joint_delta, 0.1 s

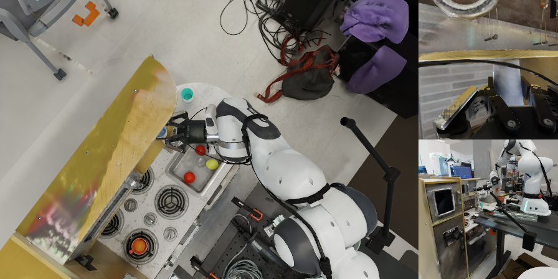R joints -39 44 16 -105 102 126 -152, 714 -130 351, 79 56 -26, -58 82 1, 45. Camera 454 -63 1562, 10 -12 -99, -79 -62 0

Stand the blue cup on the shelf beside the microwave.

R499501499501500498501466
